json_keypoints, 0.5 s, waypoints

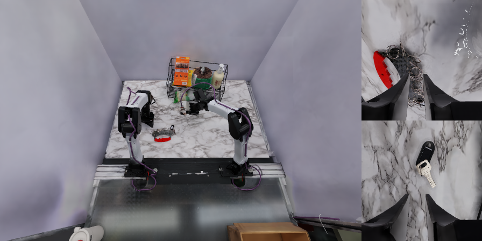R 405 -19 63, 19 61 -77, 96 5 27, 21. L 305 258 56, -33 12 -94, 94 3 -33, 18. Camera -162 59 956, 49 -1 -87, -1 -100 1
{"right": {"points": [383.0, -92.0, 155.5, 385.9, -20.1, 57.3, 425.0, -18.0, 68.4]}, "left": {"points": [344.6, 243.3, 168.2, 323.4, 258.4, 49.5, 287.3, 257.3, 62.0]}}

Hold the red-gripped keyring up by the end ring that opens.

{"right": {"points": [393.2, -71.9, 156.1, 391.0, -9.0, 52.0, 428.8, -1.4, 63.6]}, "left": {"points": [348.8, 254.5, 159.9, 307.1, 265.9, 46.5, 275.1, 261.0, 63.7]}}
